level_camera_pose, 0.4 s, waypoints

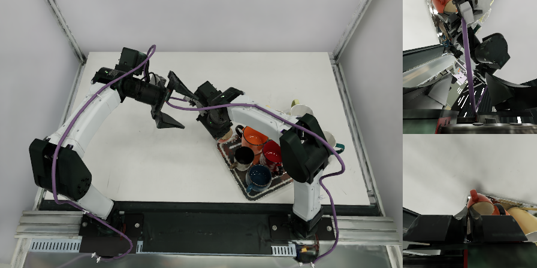R 37 859 474, -17 96 24, 78 -3 63, 6. L -53 663 452, 85 52 -1, 45 -71 54, 91. Camera 940, -2 87 49, 100 2 0
R509715369483596524578497563006 L487666363585552499545429554091

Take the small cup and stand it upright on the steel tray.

R513716364490598519577495564000 L487667364585552498545427551091
